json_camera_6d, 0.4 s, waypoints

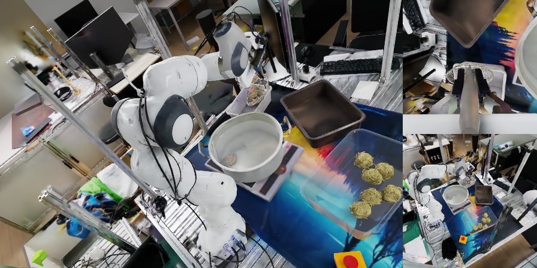R 257 -255 1061, 58 28 76, -38 92 -5, 12. Camera 1006, -38 -65 -66
{"arm": {"position": [0.257, -0.255, 1.061], "rotation": [0.720, 0.263, -0.643, -0.383, 0.922, -0.051], "gripper": 0.012}}

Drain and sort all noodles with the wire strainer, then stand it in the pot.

{"arm": {"position": [0.170, -0.244, 1.087], "rotation": [0.569, 0.091, -0.818, -0.179, 0.984, -0.015], "gripper": 0.000}}
